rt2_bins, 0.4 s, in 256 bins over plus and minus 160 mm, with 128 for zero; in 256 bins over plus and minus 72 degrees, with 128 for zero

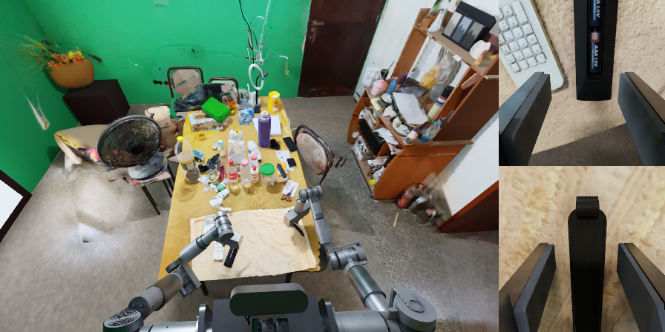R 563 -228 16, 1 1 -100, 54 -84 -1, 32. L 411 146 119, 0 -1 -100, -38 -93 0, 34. Camera -63 36 1266, 66 -2 -75, -5 -100 -2

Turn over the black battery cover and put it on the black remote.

0 129 127 129 128 128 128 225 128 128 128 128 128 128 146
